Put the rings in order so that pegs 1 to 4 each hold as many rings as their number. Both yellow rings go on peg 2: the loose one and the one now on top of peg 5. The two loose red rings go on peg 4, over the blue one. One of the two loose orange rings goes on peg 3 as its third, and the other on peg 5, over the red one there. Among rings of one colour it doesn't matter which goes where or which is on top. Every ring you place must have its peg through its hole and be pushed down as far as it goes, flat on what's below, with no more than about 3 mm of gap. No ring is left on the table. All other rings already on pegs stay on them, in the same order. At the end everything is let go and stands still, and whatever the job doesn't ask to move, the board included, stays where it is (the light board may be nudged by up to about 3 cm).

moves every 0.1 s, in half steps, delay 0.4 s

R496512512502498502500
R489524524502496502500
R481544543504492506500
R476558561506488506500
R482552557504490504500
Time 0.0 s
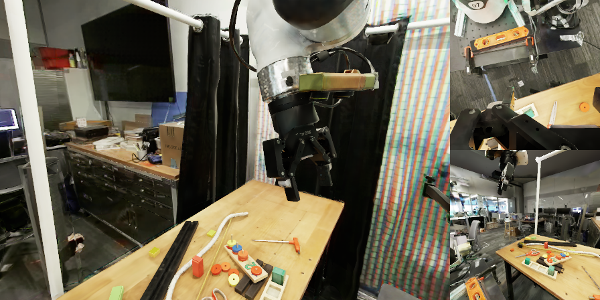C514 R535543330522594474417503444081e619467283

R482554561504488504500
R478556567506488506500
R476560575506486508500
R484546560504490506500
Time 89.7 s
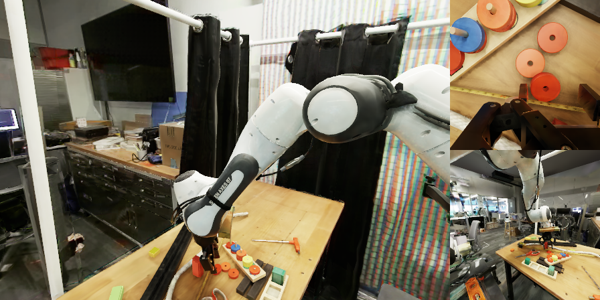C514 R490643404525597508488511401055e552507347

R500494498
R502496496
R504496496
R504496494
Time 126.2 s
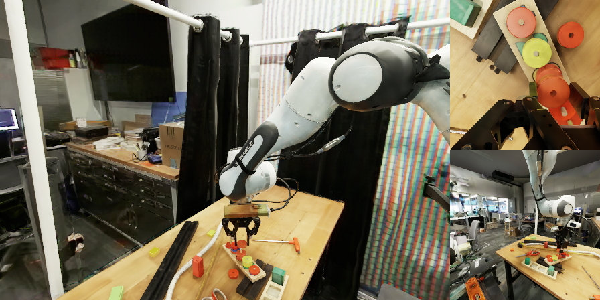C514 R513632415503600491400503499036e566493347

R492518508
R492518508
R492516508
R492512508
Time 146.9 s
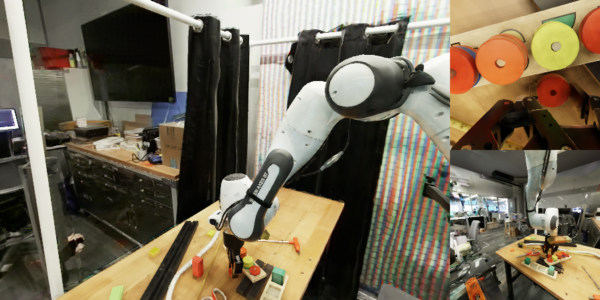C514 R505646402500600501522501402035e569497353

R508440514494518500490
R509466526492532498490
R509484538492542498490
R504496552492550498490
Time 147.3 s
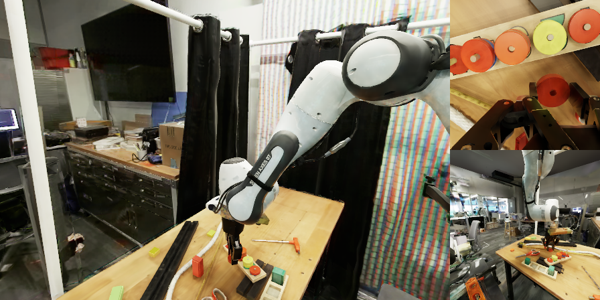C514 R504632403501600502520502402035e572490349

R500500560492552498490
R496506564492554498490
R492512566492554500490
R490518566492556498490
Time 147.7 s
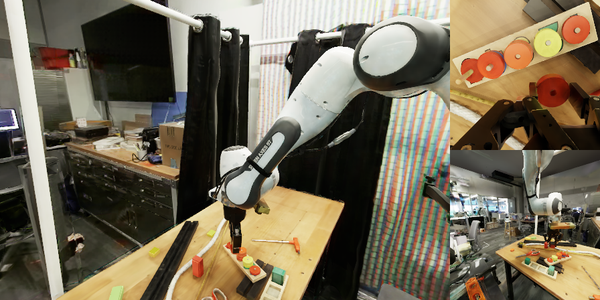C514 R507626407503600500502500400035e574487347

R488522564492554498490
R485524548494538498490
R483532539494534500490
R483536533494532500490
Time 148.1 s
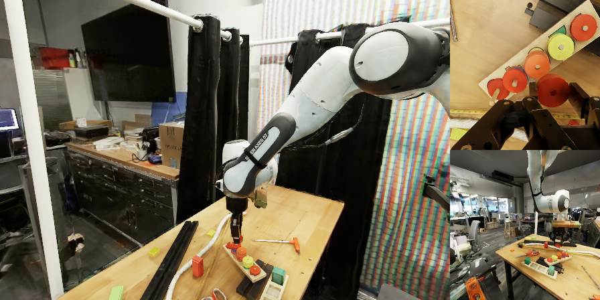C514 R510624416504600498474499403035e574489349

R483534527494526500490
R485536524494516500490
R483536517496508500490
R486538514
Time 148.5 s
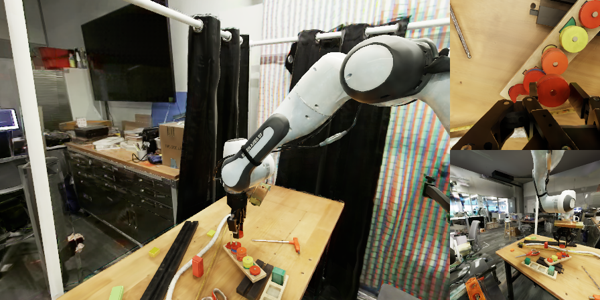C514 R510625421504600496455498410035e573492351

R486538512
R486538514
R486536514
R484534513
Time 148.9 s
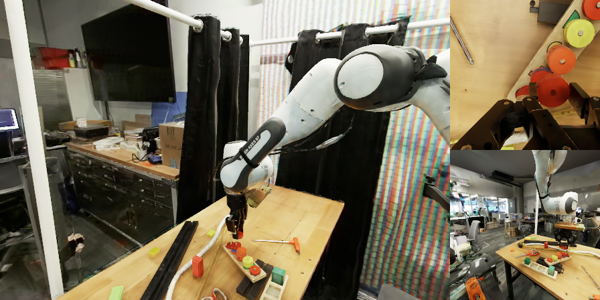C514 R510628423504600495450497413035e572494353

R484528513
R484524513
R484522513
R484520513
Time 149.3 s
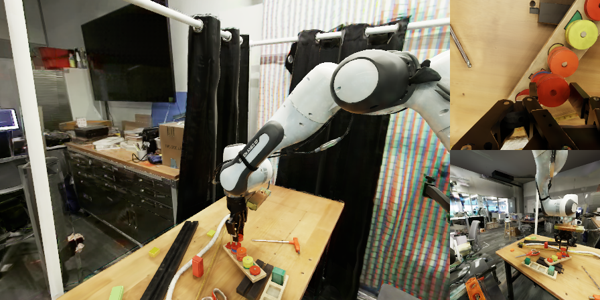C514 R510631423505600494450497414035e571496354

R484520513
R486518512
R490514510
R494508506
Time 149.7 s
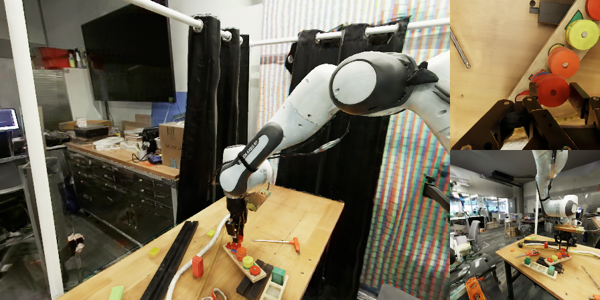C514 R510631423505600494450497414035e570497355

R496502504
hold
R500496500
R502496498
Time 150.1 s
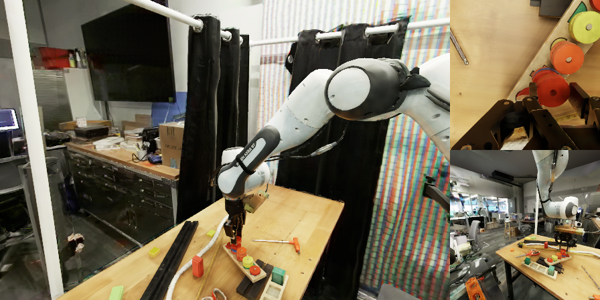C514 R508634425504600493449496414035e569499356

R502498498
R504498498
R504498498
R504498496
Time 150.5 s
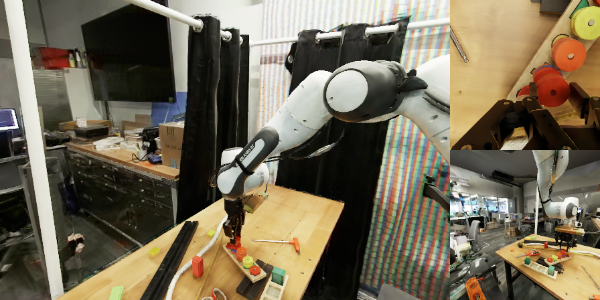C514 R508634425504600493449496414035e569500356

R502498496
R502498496
R502498496
R502498496
R502498496
R502498496
R502496496
R502496498
R502496498
R502496498
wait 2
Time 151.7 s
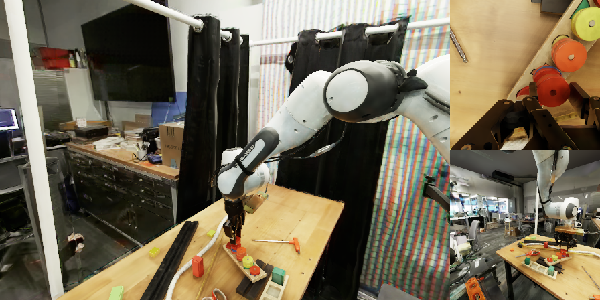C514 R508634425504600493450496414035e569500356

hold
hold
hold
R500498504
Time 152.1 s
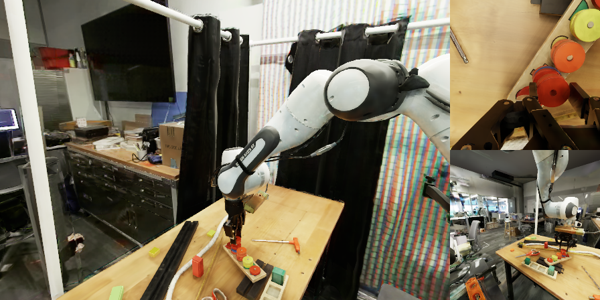C514 R508633425504600493450496414035e569499356

R498494504
R498496504
R500498504
R500502504
R500504502
R500504502
R500504502
R500504502
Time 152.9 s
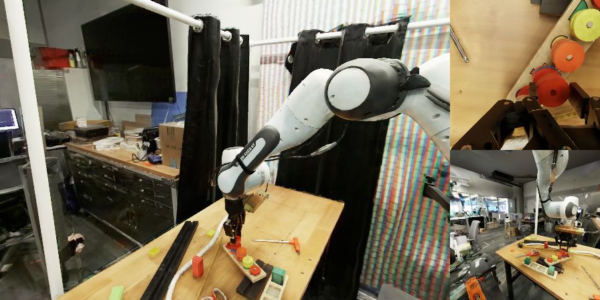C514 R509633425504600493449496414035e569499356

R500504502
R500504502
R500504502
R500504502
R500504502
R500504502
R498504502
R498504502
hold
hold
hold
R498500504
R498498504
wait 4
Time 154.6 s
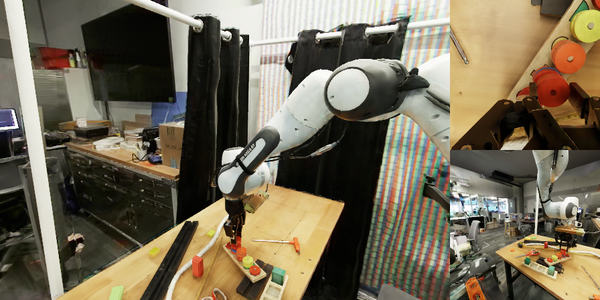C514 R508634425504600493450496414035e569499356

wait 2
R500502498
hold
R500504498
R500506498
R498506500
R498504500
R496504502
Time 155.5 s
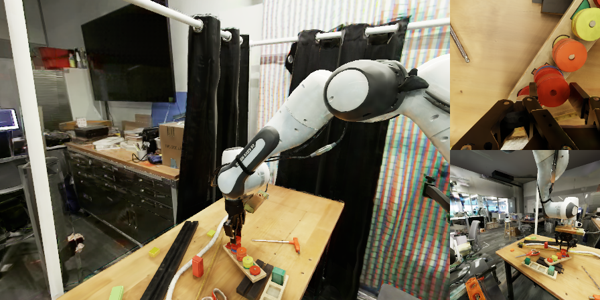C514 R508634425504600493449496414035e569499356

R496502502
R496502502
R496502502
R498504500
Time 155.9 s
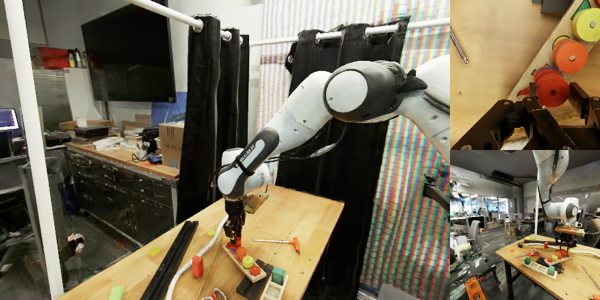C514 R508635425504600493449496414035e569500356

R498506500
R500508498
R500508498
R500508498
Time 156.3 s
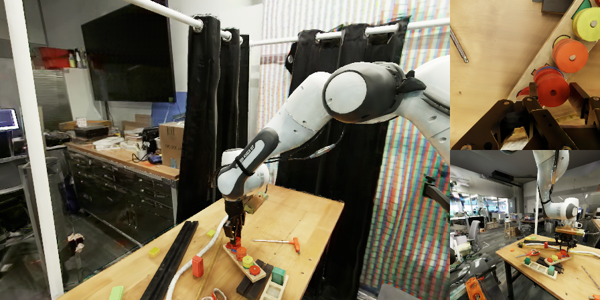C514 R508635425504600493449496414035e569500356

R500508498
R500508498
R500508500
R498506500
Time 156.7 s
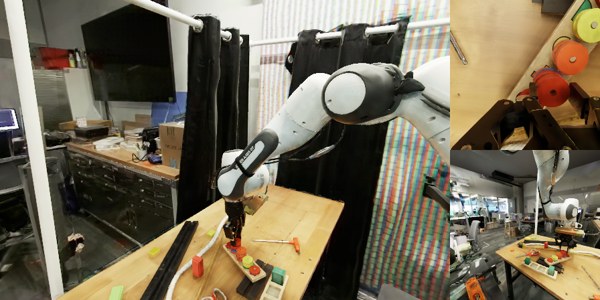C514 R508636425504600493449496414035e569501357

R498504500
hold
hold
hold
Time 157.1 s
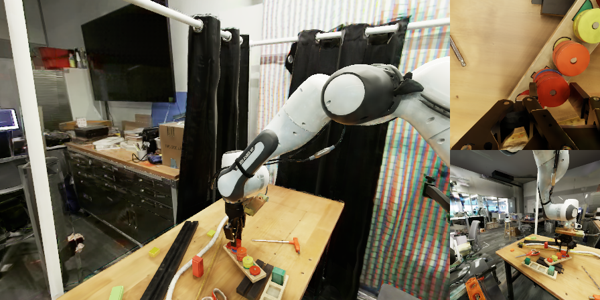C514 R509637425504600492449495414035e569501357

hold
hold
hold
hold
hold
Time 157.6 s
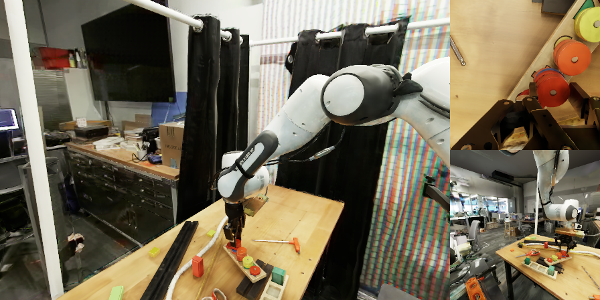C514 R508637425504600493449496414035e569501357

hold
R502496498
R502496498500500500514
R502496498500500500513
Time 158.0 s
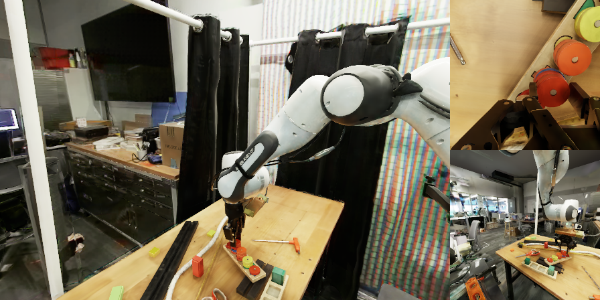C514 R508637425503600493449496414035e568501357

R502496498500500500513
R502496498500500500509
R502496498
R502494498
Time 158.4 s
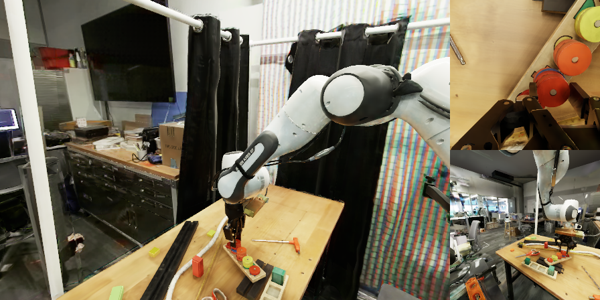C514 R508637425503600493449496414039e568501357

R502494500
R502494500
R502496500
hold
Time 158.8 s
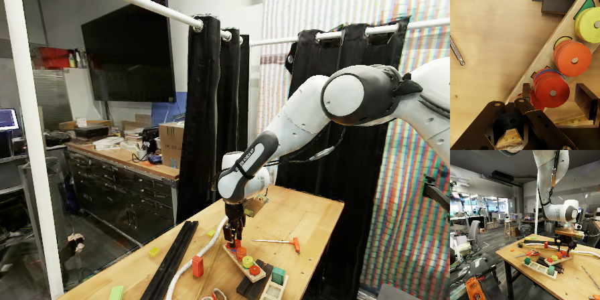C514 R508637425503600493449496414049e569501357

hold
hold
hold
hold
hold
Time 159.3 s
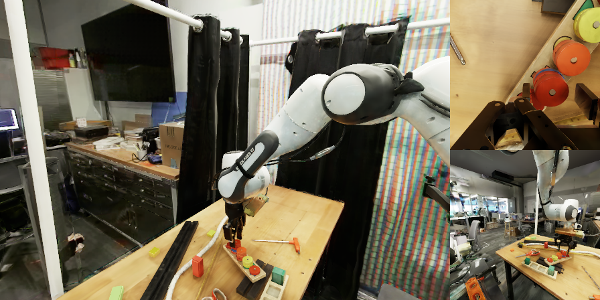C514 R508637425503600493449496414049e569500356

hold
R502484498
R502466498
R498444484
R493426470
R486440438498500498506
R479458413496502498506
R477480401496504498505
R475492395498506498500
R475498397500506498500
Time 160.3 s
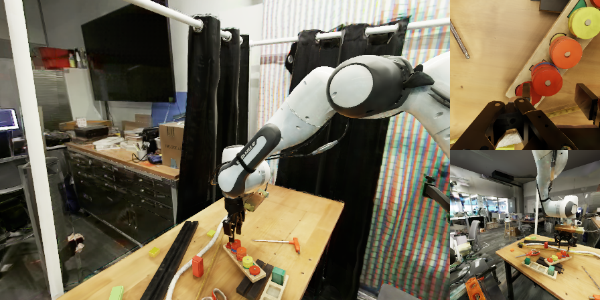C514 R507629424502600495451497413050e570496353

R473498399502506500500
R480496427502506500500
R482494429504506500500
R480494425504508502500
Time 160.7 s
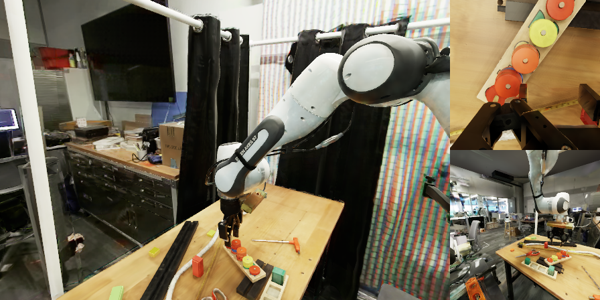C514 R503627409503600493451496413055e570491348

R477494415504508502500
R480494431504506500500
R478494429504506500500
R476494427504506500500
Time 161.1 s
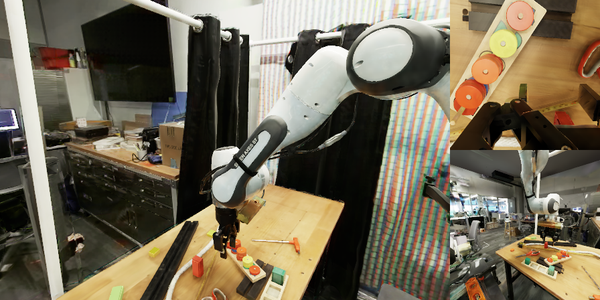C514 R500627398503600494450496413055e569487343

R475494417504506500500
R480496435504506500500
R478494433504506500500
R478494429504506502500
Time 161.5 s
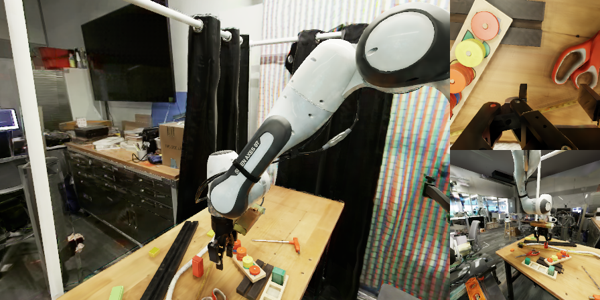C514 R497627386503600495450497414055e568485338

R475494419504506502500
R480494435504504502500
R478494433504504500500
R476494429504506500500
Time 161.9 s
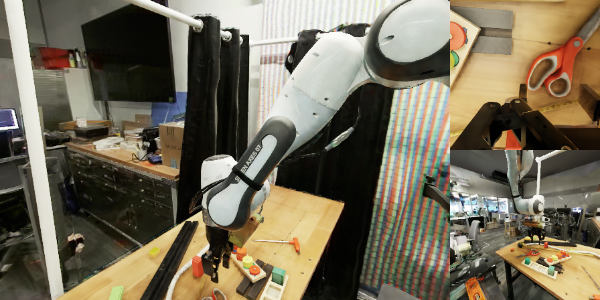C514 R494627375502600495449497414055e567483334

R473494419506506500500
R476496437504506502500
R476494433504504502500
R476494431504506502500
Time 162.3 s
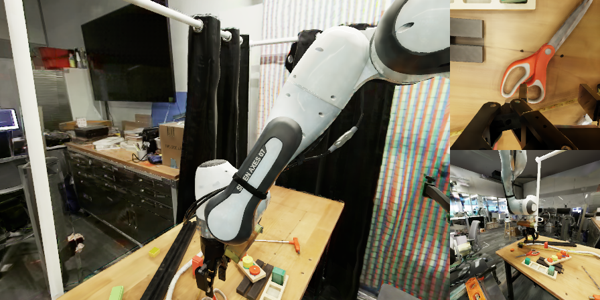C514 R491627364502600496448497414055e566481330

R473494419504506502500
R476494437504504500500
R474494431504504500500
R472494429504506502500
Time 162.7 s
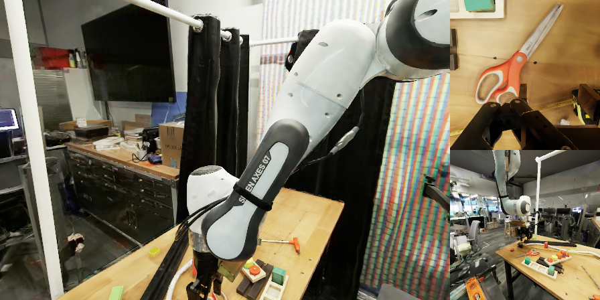C514 R488627353501600497448498415055e565480326

R471496419504506502500
R476496437504506502500
R476514439504504502500
R476528443504506502500
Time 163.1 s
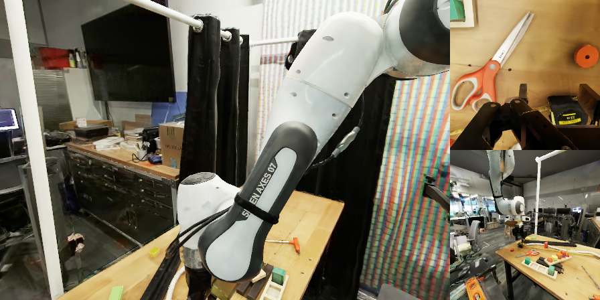C514 R484627342501600497448499415055e564480322

R478538445504506502500
R479554461
R483562481
R484564498
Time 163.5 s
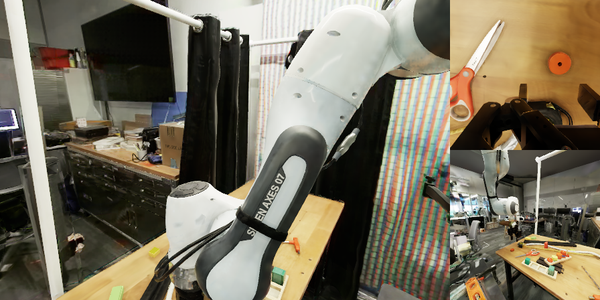C514 R482627331500600499447499415055e562480319

R484558507
R482548507
R478540505
R476536503
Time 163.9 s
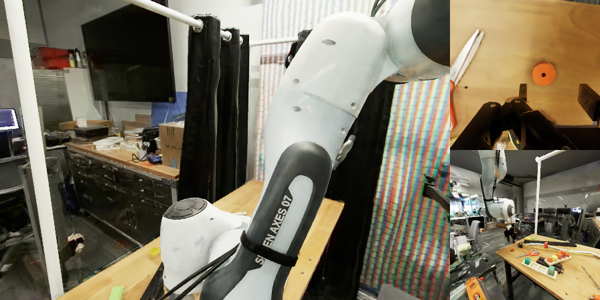C514 R482633325500600499447499415055e559482318

R476534503
R476534503
R476536503
R476530503
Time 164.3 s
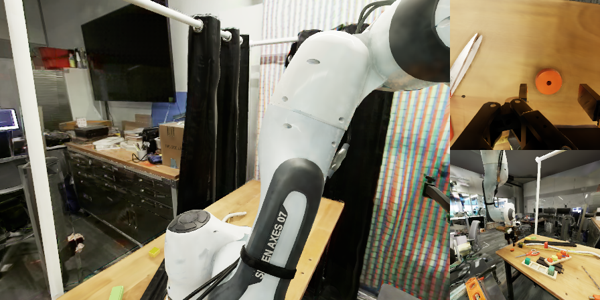C514 R482638326500600499447499415055e556485319

R478526503
R478520503
R478516505
R478514505
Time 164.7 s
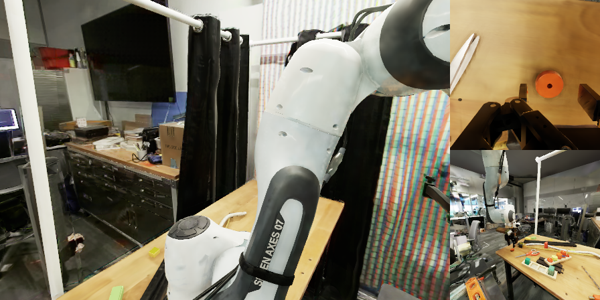C514 R482641326500600499447499415055e554486319

R478514505
R482514503
R488512502
R494508500
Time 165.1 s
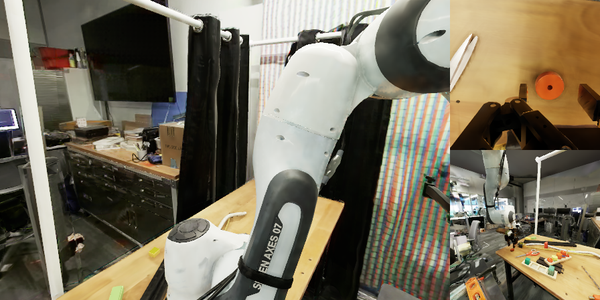C514 R482641326500600499446499416055e553487319

hold
hold
R502496500
R502496500
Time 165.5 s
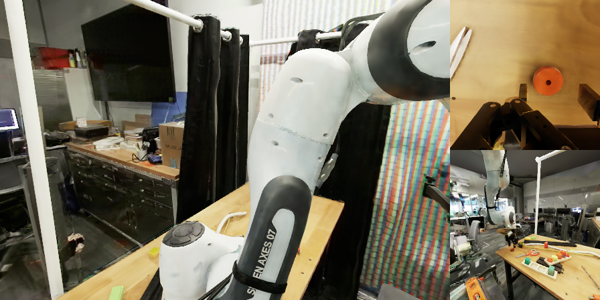C514 R479643326500600500445500416055e551489319

R502496500
R502496500
R502496500
R502496500
R502496500
R502496500
R502496500
R502496500
R502496500
R502496500
R502496500
R504498500
R504498500
R506500498
R506500498
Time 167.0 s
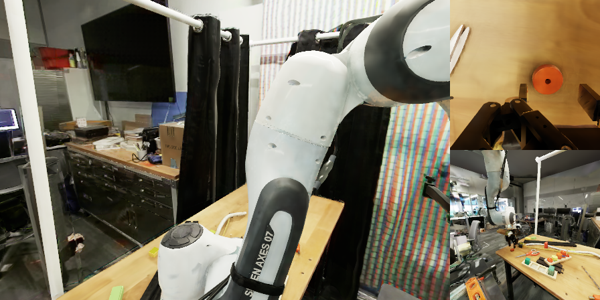C514 R479643326500600500445500416055e551489319

R504500500
hold
hold
hold
R500504500
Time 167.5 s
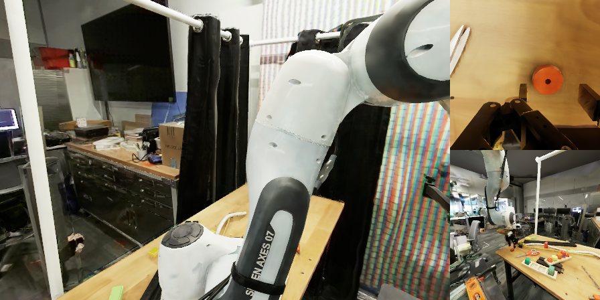C514 R479643326500600500445500416055e551489319

R502508500
R502512500
R502516500
R500520502
R498522502
R496526502
R494530500
R492532500
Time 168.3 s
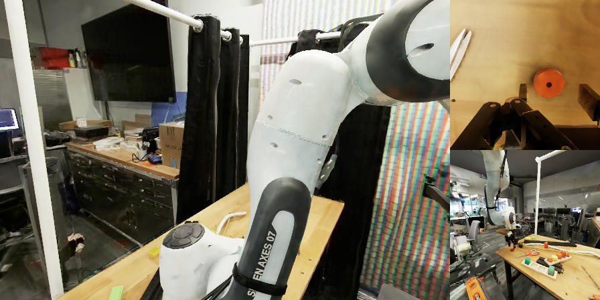C514 R480644326500600500445500416055e551489319

R492534500
R490532500
R490530500
R488526498
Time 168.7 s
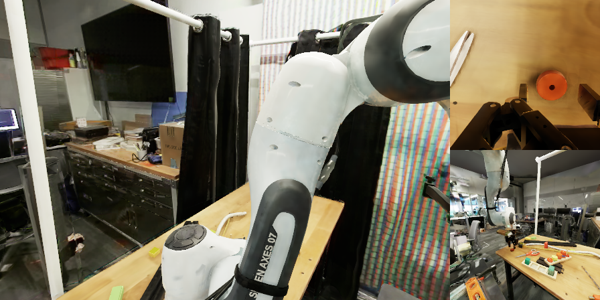C514 R481645326500600500445500416055e551490319

R488526498
R488522500
R488522500
R486520500
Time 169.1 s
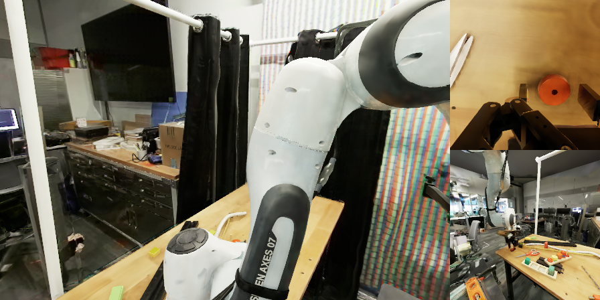C514 R482647326500600500445500416055e550491320

R486520500
R486520500
R486520500
R488518500
R488514500
R492508500
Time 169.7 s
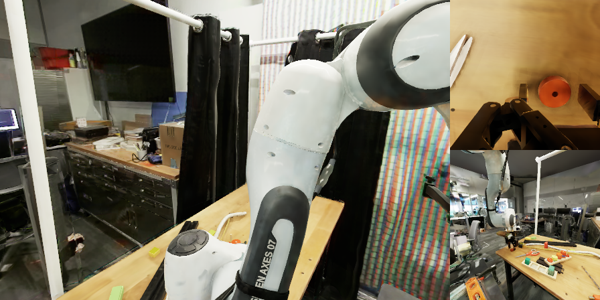C514 R482647326500600500445500416055e549491320

R494502502
hold
R502496500
R504496500
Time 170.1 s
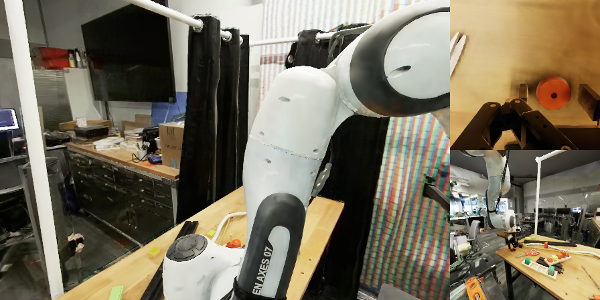C514 R480650326500600500445500416055e548493320

R504496500
R504496500
R504496500
R504496500
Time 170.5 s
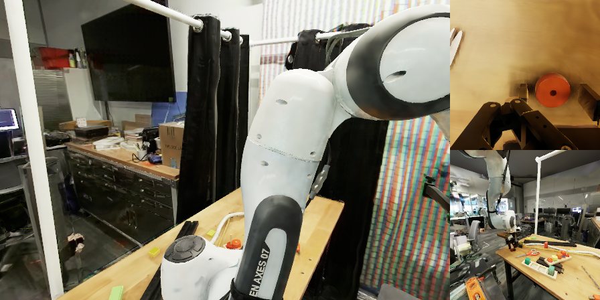C514 R480650326500600500445500416055e547494320

R504496500
R504496500
R504496500
R504496500
R504496498
R504496498
R504496500
R504496500
R504496500500500498460
R502498500500500498460
R502498500500500498460
R502500500500500498460
R502500500500500498464
R502500500500500498464
R502500500500500498464
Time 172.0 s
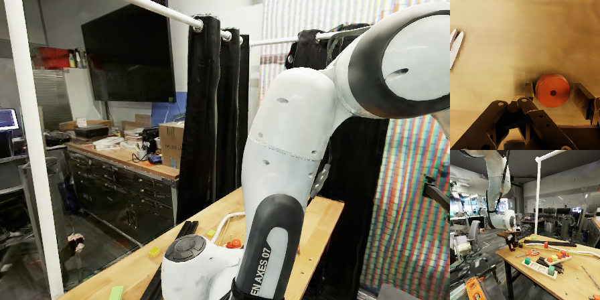C514 R480649326500600500445500416036e547493320

hold
hold
hold
hold
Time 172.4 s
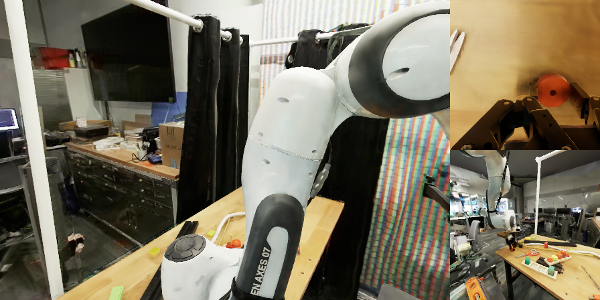C514 R480649326500600500445500416035e547493320

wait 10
R502486498
R504470496
R504440496
R506414496
R508386504
R512366512
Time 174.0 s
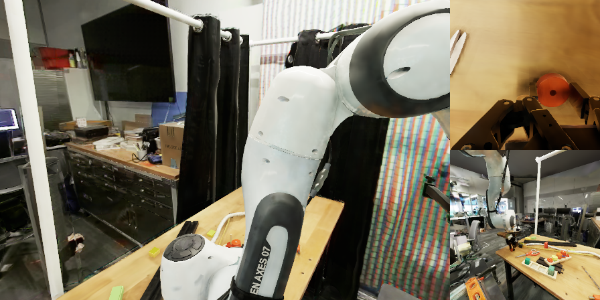C514 R480649327501600500445501416035e549492319

R523394541
R532430567
R539466583494498502490
R541492589492496500490
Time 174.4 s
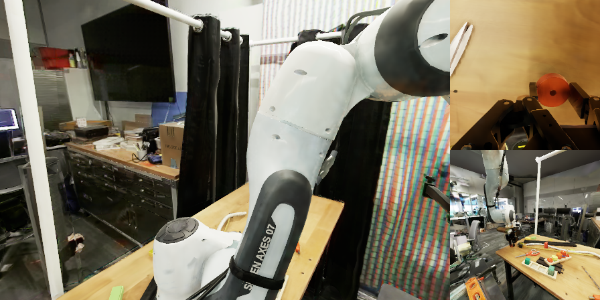C514 R478635327501600501445502417035e555486318

R537504589492496500490
R531504587494496500490
R518504559494496502490
R512502558496496502490
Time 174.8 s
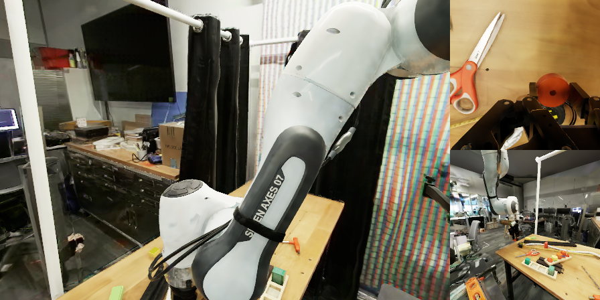C514 R481625339501600501444502417035e563480319

R510502566
R514502580
R510506566
R510508572494498502490
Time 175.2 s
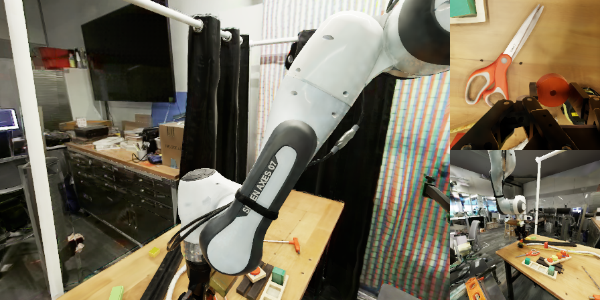C514 R486625351502600500444501417035e565480324

R510512576494498500490
R509512588494498500490
R506516570494498502490
R506516572494498502490
